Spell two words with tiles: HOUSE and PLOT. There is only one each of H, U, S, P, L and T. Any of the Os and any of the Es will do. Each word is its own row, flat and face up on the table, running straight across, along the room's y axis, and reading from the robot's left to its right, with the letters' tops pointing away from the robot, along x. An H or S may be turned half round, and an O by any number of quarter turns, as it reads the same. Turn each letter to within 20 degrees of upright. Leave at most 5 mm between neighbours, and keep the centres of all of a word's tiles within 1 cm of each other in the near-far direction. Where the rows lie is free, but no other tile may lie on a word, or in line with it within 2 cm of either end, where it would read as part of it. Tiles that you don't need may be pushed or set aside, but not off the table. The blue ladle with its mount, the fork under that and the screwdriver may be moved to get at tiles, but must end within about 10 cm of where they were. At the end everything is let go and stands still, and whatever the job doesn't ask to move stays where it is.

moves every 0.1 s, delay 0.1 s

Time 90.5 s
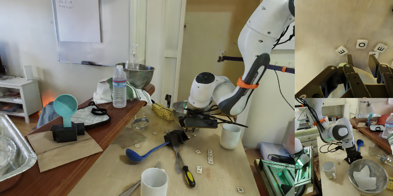C520 R560623464502590543400501502033e616479390

hold
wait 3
R500501498
R499503497
R498509496
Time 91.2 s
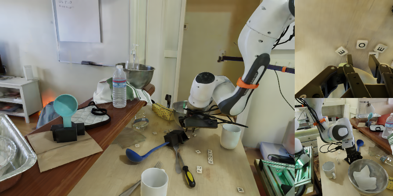C520 R560623464502590543400501502033e616479390

R498515496
R498517498
R499518500
R498516503
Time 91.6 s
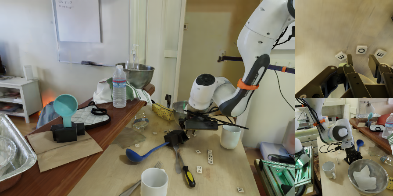C520 R560625462501590543400501501033e615480390

R498512505
R496509506
R495506507
R495505507
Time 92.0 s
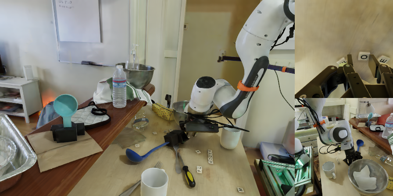C520 R561628461502591542400501502033e613481391

R495505507
R495505507
R496505506
R497504505
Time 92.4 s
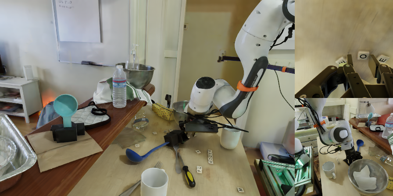C520 R561628461502590543400501502033e613481391

R498503503
hold
hold
hold
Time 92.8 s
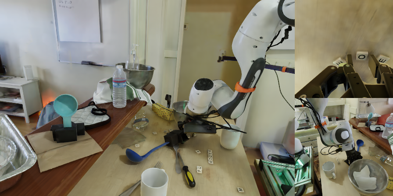C520 R560630463502590543400501502033e611482392

R501498499
R501498499
R501498499
R501498499
R501498499
R501498499
R501498499
R501498499500500500474
R501498498500500500474
R501499498500500500477
